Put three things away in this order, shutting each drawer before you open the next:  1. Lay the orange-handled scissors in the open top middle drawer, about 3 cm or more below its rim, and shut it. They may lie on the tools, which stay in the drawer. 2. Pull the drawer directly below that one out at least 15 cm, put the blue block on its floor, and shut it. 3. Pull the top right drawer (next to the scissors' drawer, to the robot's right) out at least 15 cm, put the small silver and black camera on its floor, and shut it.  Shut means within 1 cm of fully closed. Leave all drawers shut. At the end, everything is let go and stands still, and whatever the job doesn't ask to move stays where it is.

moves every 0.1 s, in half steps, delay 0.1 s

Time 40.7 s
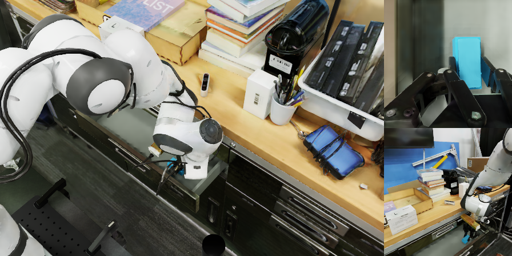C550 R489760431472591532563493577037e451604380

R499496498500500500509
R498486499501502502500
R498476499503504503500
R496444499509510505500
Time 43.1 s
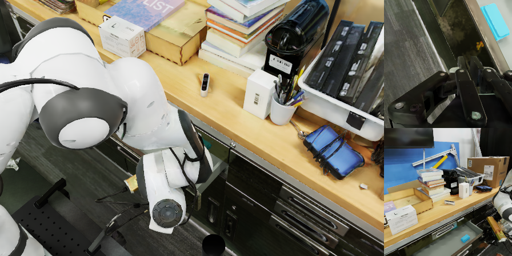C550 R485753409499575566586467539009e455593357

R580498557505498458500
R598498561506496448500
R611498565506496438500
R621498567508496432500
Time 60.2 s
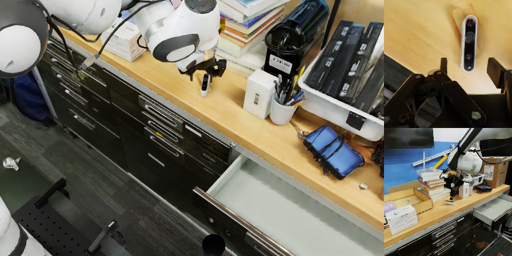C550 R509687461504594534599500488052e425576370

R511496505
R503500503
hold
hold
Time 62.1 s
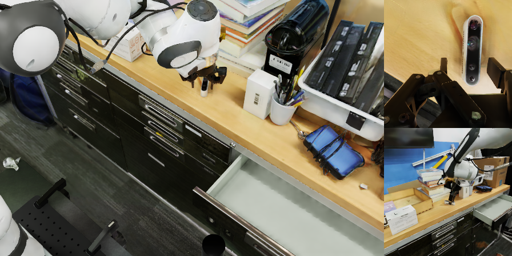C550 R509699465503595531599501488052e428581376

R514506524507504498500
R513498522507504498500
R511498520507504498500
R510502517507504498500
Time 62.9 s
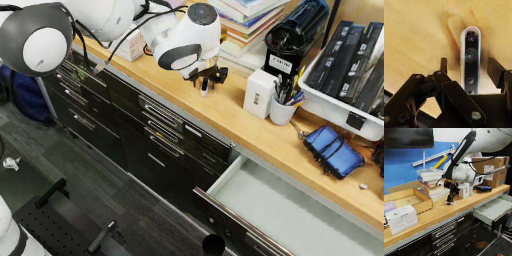C550 R511700468505594534599500486052e430583378

hold
hold
hold
hold
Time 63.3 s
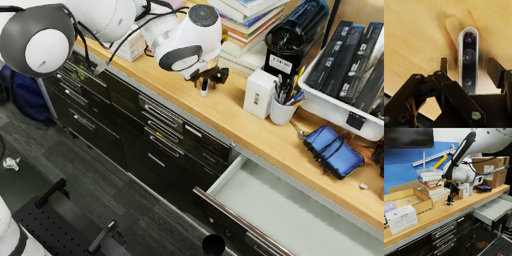C550 R512700468505594534599500487052e430583378

R496498499
hold
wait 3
R499498498499502502460
R499496498499502502460
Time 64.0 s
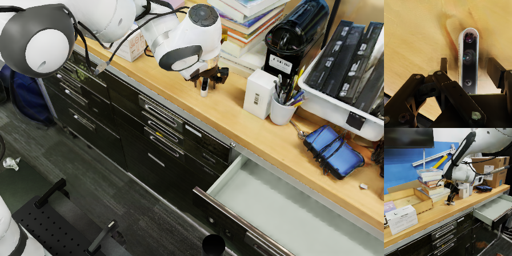C550 R511700468505594534599500487050e430583378

R499498498499502502460
R499498498498500499460
R499498498498500499468
R499498498498500499477
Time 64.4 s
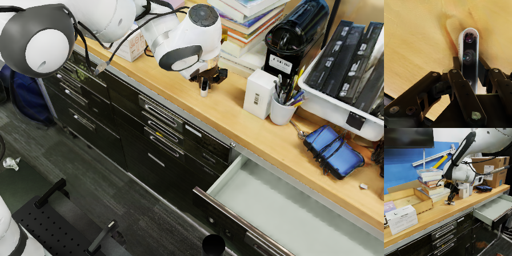C550 R511700468505594534599500487021e430583378

R497486497498500499478
R497474497498500499478
R498450483498494499478
R500432469498488499490
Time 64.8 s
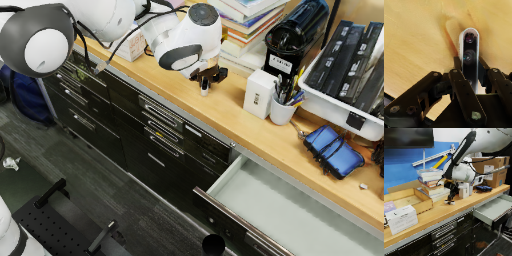C550 R512698468505593535599499487021e430582377

R502442432498474499490
R503460402498462499490
R504488367499448498490
R501506349499442498490
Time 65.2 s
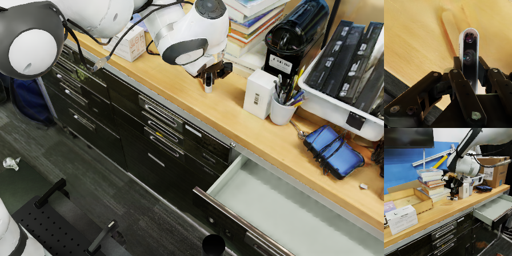C550 R515691458502594535600498502021e429579371

R497512346501436498490
R493512349502434499490
R491510355502434499490
R491508357502434499490
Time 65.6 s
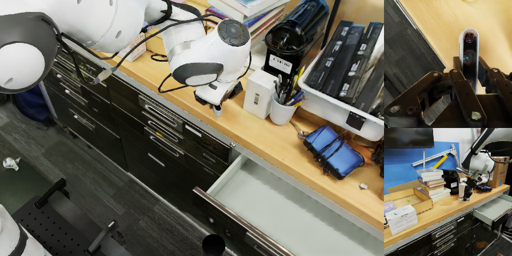C550 R518694432491594533593496536021e431576362

R492510359502434499490
R494512358503434497490
R508528355503438497490
R518544354501442498490
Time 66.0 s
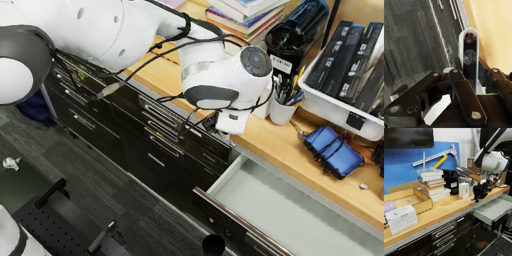C550 R520697411483593532578493563021e434575357

R538572365499452498490
R555600380498462499490
R572626401498474501490
R586642419495484503490
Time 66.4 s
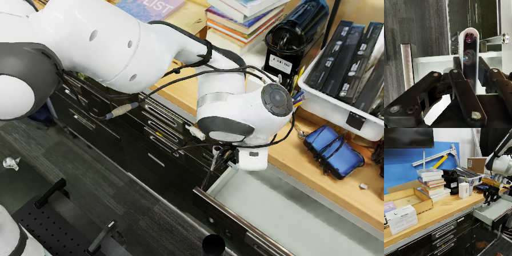C550 R525706395480593529567491574021e441579354

R590648433498490501490
R594646444498492501490
R576630464
R558612482
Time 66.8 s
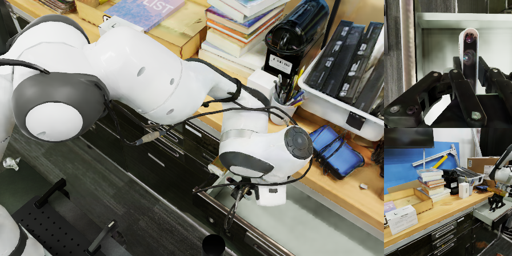C550 R536727383477593527565494576021e454592355

R540586498
R529566508
R523540508
R521524508
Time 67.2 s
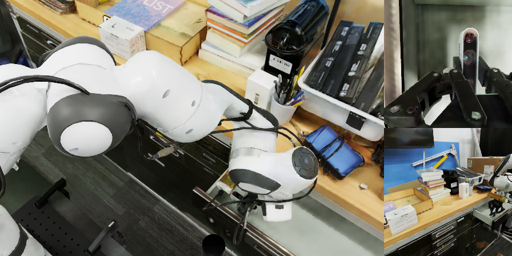C550 R538736383476593526564495577021e459599356

R518514503
R516510502
R514510502
R512512501
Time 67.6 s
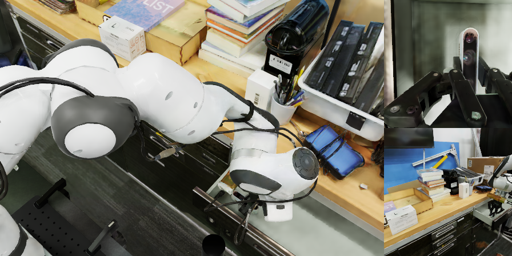C550 R539736384476593527564494577021e460601356

R510512501
R508510500
R504506501
hold
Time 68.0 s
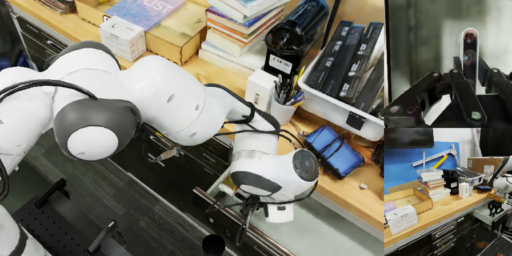C550 R540738384477594527563493577021e461601356

hold
hold
hold
hold
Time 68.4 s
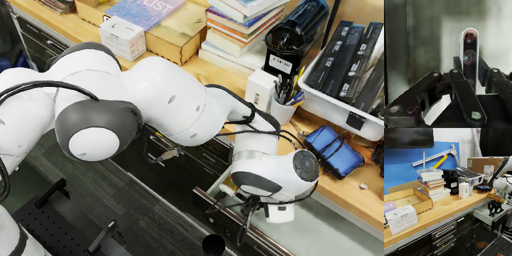C550 R540738384478594527563493577021e461602356

hold
R498498499500500500516
R498496499500500500516
R498496499500500500516
R499496498500500500510
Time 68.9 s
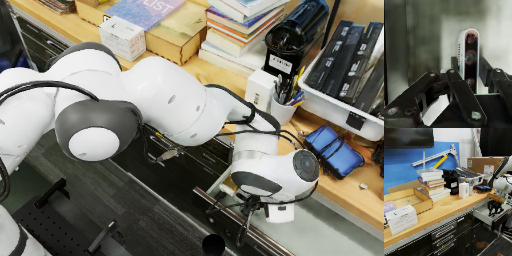C550 R540738384478594527563493577036e461602356

R498488499501502496500
R498478499502502494500
R495448497504504486500
R489422495505504481500
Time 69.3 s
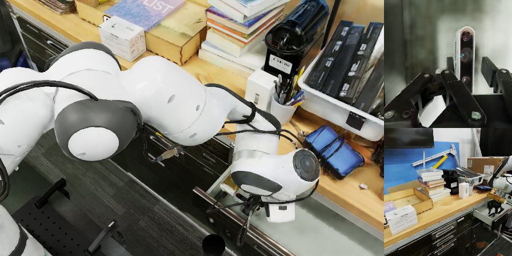C550 R542736384481594528564490576037e459599355

R477394486509506473472
R464378478512506470472
R440394453522506473475
R422418427529506477484
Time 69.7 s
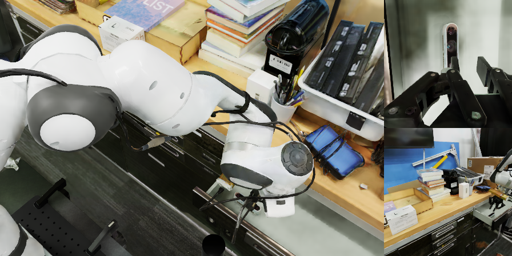C550 R543720382497593537564473572014e451588350

R403450398536504481492
R396472377540504484500
R402492385535502485500
R410502404532500488500
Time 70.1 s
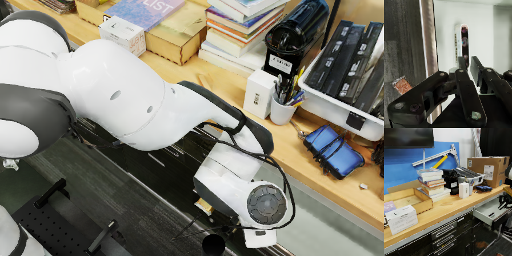C550 R534717366507585552563456564010e445580341

R425532439525498492500
R443558464518498496500
R466568495511498499500
R486574515508496502500
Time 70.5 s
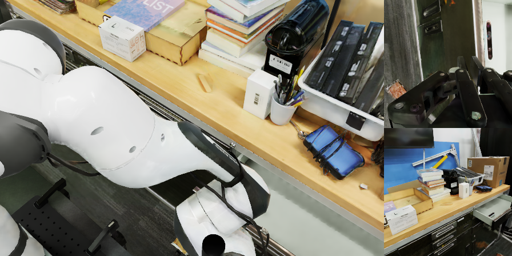C550 R525723356511579561561447558010e445580334

R504556530505496503500
R524536535
R536518536
R540510537
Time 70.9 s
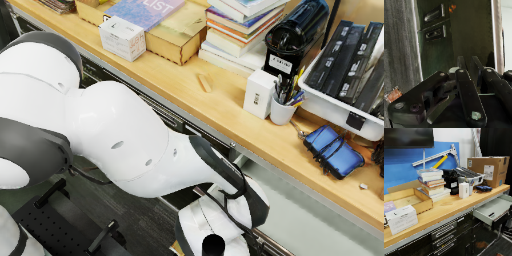C550 R526728361509578562560446559010e449584335

R545508547500502500500
R554506560502504499500
R574504586507504498500
R591502609512506495500
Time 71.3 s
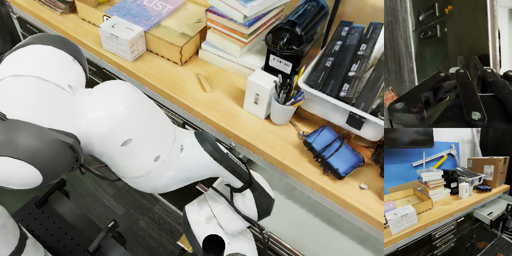C550 R530728366510577563559444558009e452586336

R608500632514506493500
R618498647516506494500
R612498639516504496500
R604500629513504497500
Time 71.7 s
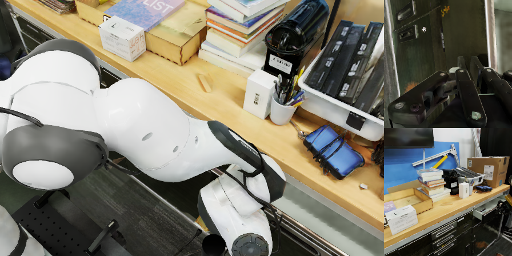C550 R543727383514572568557438554009e456591339

R582504596509504498500
R564510569506504500500
R543512540
R527512522501506502500
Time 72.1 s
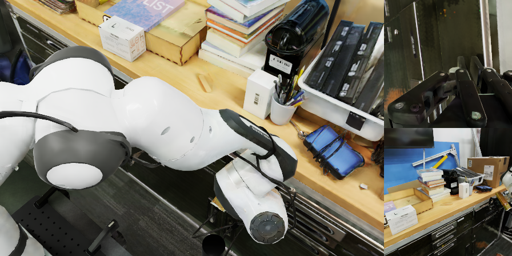C550 R552726395515569571556435551009e460597342

R518512511499506504500
R514510508499506504500
R512510507499504504500
R512510507
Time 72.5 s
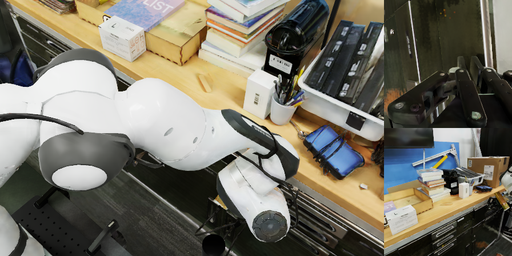C550 R553727395515569571557435550009e461598343

R512510507
R509508506
R505506503
R502504501
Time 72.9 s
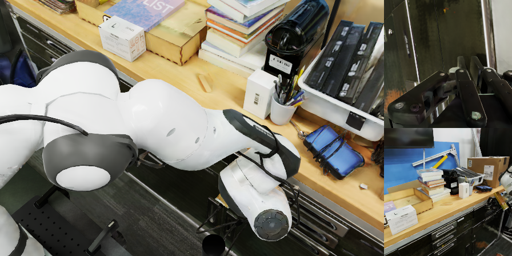C550 R555728396516569571558435550009e462599343

R499502498
R497502497
R495500497
R495500497
R495500497
R495500497
R495500497
R495500497
R495500497
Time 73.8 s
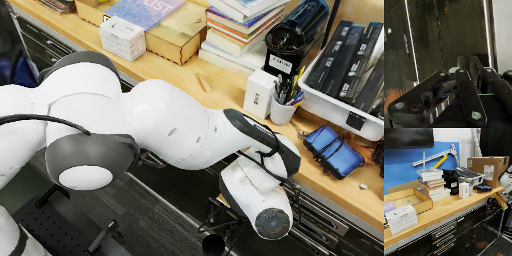C550 R555728396516569571558436550009e462599344

R487496488
R478492480
R454476455500500500540
R429460433500500500540
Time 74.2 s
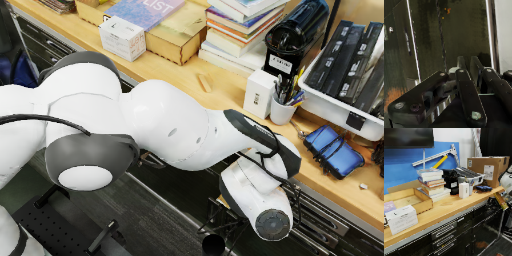C550 R554729394516570570558436550012e461598343

R409434422502498501540
R395410420502498499540
R404410439505496497540
R414422458505496497540
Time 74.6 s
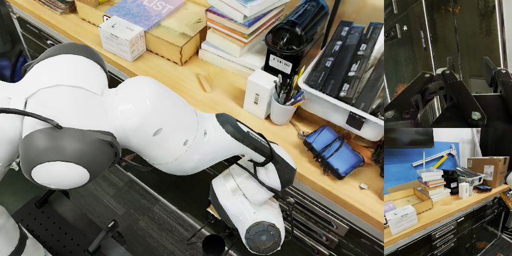C550 R546722383517571569560437550045e456591340

R433444480505494497539
R448466492504494499531
R463480500504494499523
R471486501504494499515
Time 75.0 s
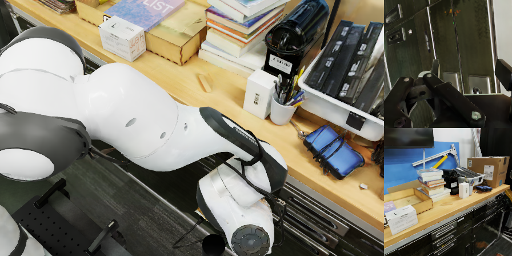C550 R541717380516571569560437550078e450585338

R475488500504496499507
R477486500505496497500
R480486499
R488486499
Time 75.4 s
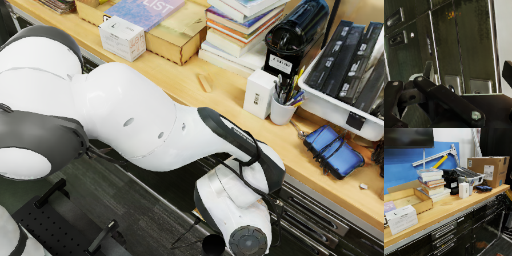C550 R539717380515570570559437551084e449584338

R494488500
R499492502
R503498505
R505502505
